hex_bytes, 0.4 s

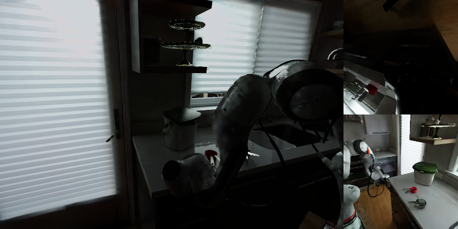R 102 623 632, 29 84 46, -91 39 -15, 0. Camera 537, 1 29 96, 100 -2 0

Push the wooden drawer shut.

800800801800800800FFF
